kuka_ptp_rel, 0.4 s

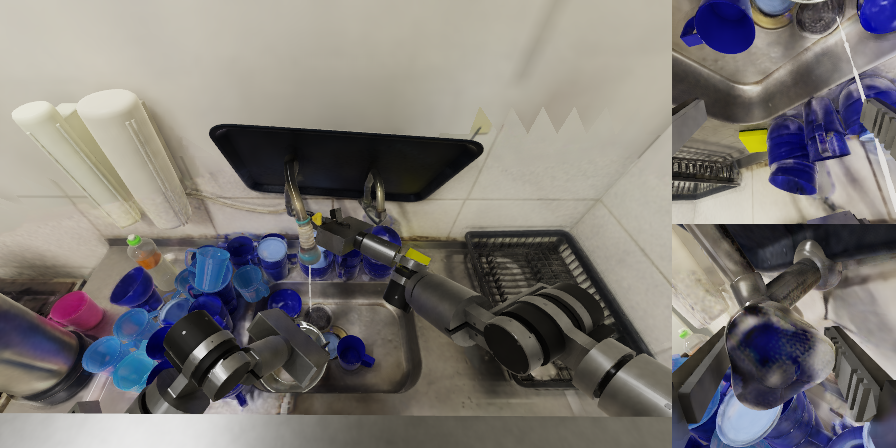R joints 155 -113 -102 12 131 41 -112, 594 67 364, 56 82 -10, 69 -54 -48, 43. L joints -90 -100 -45 109 15 -80 1, 331 51 272, 51 -30 -81, 63 77 12, 78. Torso joints 153. Base. Camera 81 -2 924, 66 0 -75, 0 -100 0

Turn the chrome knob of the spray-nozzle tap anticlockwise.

R: PTP_REL {A1 -0.14, A2 -0.13, A3 -1.27, A4 -1.33, A5 0.64, A6 -0.45, A7 -6.04}
R: GRIP(66.4)
L: PTP_REL {A1 -0.08, A2 -0.14, A3 0.00, A4 0.29, A5 0.02, A6 -0.41, A7 0.10}
L: GRIP(77.7)
SET_torso({t1 -1.8})
